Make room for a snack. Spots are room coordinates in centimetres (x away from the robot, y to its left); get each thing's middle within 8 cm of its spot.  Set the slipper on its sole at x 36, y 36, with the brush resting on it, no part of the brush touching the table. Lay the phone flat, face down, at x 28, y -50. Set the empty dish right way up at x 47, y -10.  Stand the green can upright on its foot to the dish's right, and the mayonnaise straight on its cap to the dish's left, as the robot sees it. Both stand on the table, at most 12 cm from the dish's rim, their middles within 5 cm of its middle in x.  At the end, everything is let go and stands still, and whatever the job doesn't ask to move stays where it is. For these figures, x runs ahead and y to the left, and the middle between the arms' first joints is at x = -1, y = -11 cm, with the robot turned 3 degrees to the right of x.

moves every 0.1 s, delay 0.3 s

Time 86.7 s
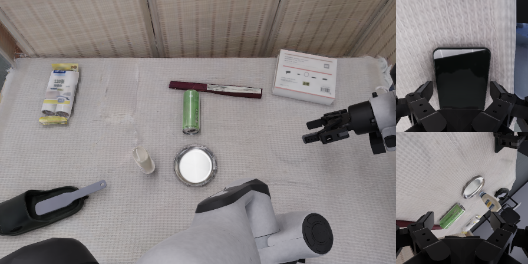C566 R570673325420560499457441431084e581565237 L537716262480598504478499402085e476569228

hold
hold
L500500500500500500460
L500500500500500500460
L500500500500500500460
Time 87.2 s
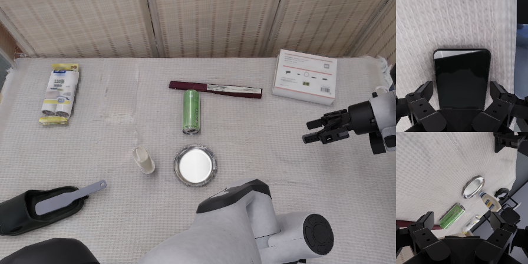C566 R570673325420560499457441431084e581565237 L537717262480598504479500402085e476569228

L500500500500500500460
L499500500500500500460
L499500500500500500460
hold
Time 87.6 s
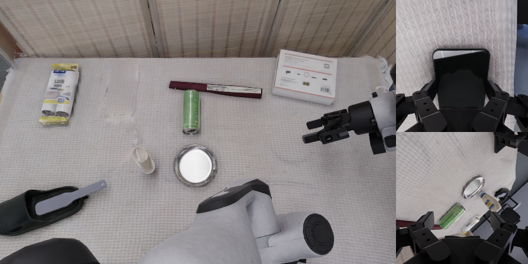C566 R570673325420560499457441431084e581565237 L537716262480598504479500402073e476569228

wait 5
L499491500
L499481500
L499466502498499497490
L499452504497499495490
L497449504497500495490
L493452508494500490490
L491459510491499486490
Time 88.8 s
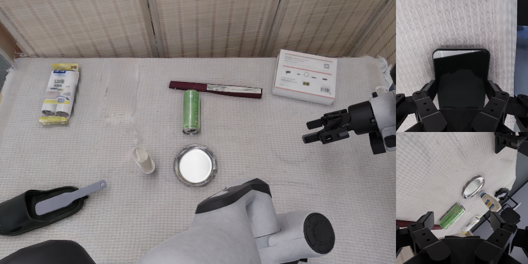C566 R570673325420560499457441431084e581565237 L538714263482598504480500402073e475568228

L491465513488499481490
L491469517488499478490
L492471518488499476490
L494471518489498475490
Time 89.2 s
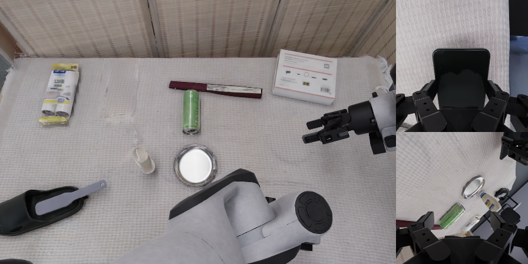C566 R570673325420560499457441431084e581565237 L540703267493600498483497401073e468563224

L496471517490499475490
L498470517490499475490
L500470516490499474490
L501469515490499474490
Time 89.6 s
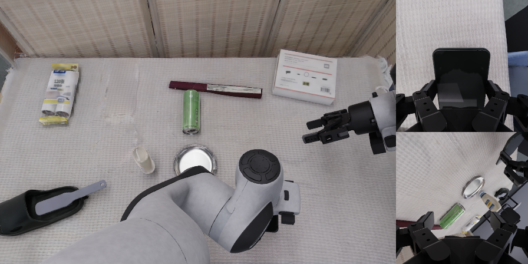C566 R570673325420560499457441431084e581565237 L538696275517598486487488402073e461560224

L504468515489499474490
L507466517489500473490
R497499497502500501500 L510464518489500472490
R494498493504501503500 L512464520489499471490
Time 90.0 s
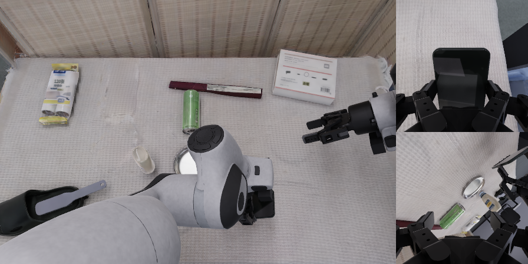C566 R570673325420560499457441431084e581565237 L536691281541589479488482402073e456559225

R485496484509501507500 L513466521489499470490
R478494476514502512500 L514467522489498470490
R472493468518503515500 L514467524489498469490
R470492463521503517500 L514467526489498469490
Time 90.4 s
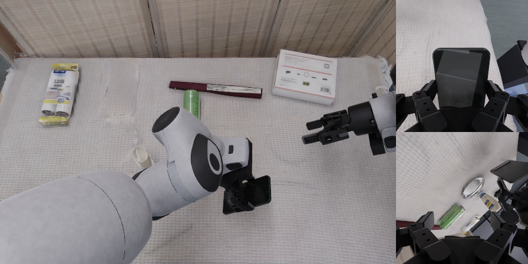C566 R569673324419559499458441431084e581565236 L535683287561574472487475404073e451560228

R468490460522504517500 L513466527490497469490
R468487460522503518500 L513466528490497469490
R475487470517502514500 L513471521494498475490
R477487476515502512500 L513471520494498476490
